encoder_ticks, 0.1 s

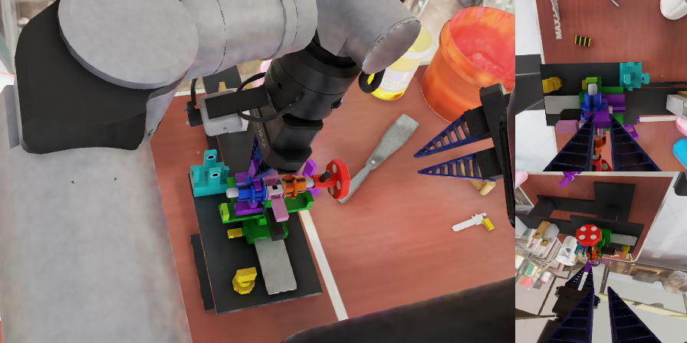R joints -46 -115 50 -133 -145 32 4, 297 -164 363, 25 63 -74, -96 8 -26, 19. L joints -108 28 -86 -75 100 90 -70, 382 19 276, 1 25 -97, 100 -4 0, 20. Camera 38 198 856, 49 -26 -83, -28 -95 14
1522,744,2616,533,397,2409,2091,19,817,2363,1065,1191,3182,3070,1250,20

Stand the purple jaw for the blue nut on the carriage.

1522,744,2616,533,397,2409,2091,20,814,2359,1064,1191,3184,3073,1241,0
